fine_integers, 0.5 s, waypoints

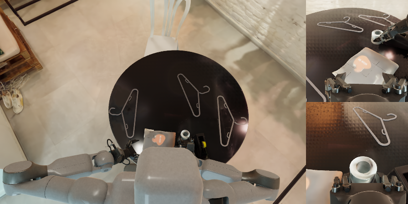R 381 -196 79, 71 -1 -70, -2 -100 0, 57. L 280 74 180, 46 -62 -64, -81 -59 0, 89. Camera -2 -12 1389, 43 2 -90, 3 -100 -1
38065,-19558,7947,28966,-251,12061,5736,27958,7447,17967,22676,-11471,10650,8899

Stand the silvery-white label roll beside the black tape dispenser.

35514,-20233,3222,28980,-228,12008,4482,27957,7458,17963,22679,-11460,10662,8936
